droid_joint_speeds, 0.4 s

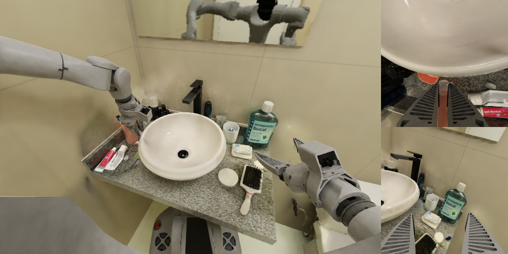R joints -154 17 3 -167 -29 -18 28, 117 -249 228, 93 3 -36, 15 -94 32, 118. L joints -20 52 127 -98 -10 24 -48, 361 283 87, 29 4 -96, -91 33 -26, 20. Base. Camera -226 26 594, 78 0 -63, 0 -100 0

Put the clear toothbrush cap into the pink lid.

[0.00, 0.00, 0.00, 0.00, 0.00, 0.00, 0.00, 0.01, 0.08, -0.11, -0.04, 0.20, 0.27, -0.38, 0.01, 0.88, 0.000, 0.000, 0.000]
